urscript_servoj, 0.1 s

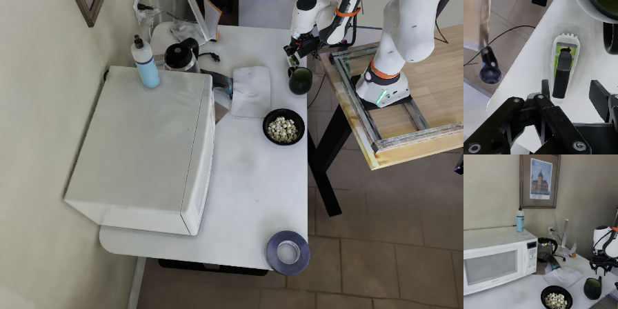R joints -7 9 -39 -161 -41 169 70, 246 -264 116, -13 -18 -98, 95 24 -18, 48. Camera 782 720 1275, -10 -43 -90, -97 23 0
servoj([-0.1240, 0.1658, -0.6803, -2.8019, -0.7195, 2.9527, 1.2131])
rq_move(117)

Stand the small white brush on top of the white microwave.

servoj([-0.1275, 0.2319, -0.6978, -2.7898, -0.7356, 3.0312, 1.2455])
rq_move(115)
